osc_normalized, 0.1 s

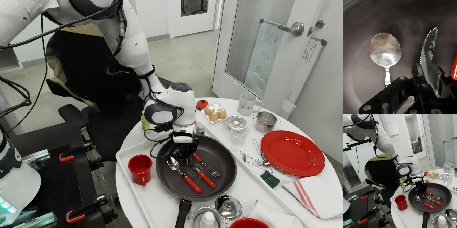R 546 13 27, 3 -15 -99, 98 18 0, 16. Camera 213 -458 751, 37 68 -64, 88 -48 0

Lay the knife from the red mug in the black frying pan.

[0.008, 0.002, -0.004, 0.000, 0.000, 0.000, 1.00]
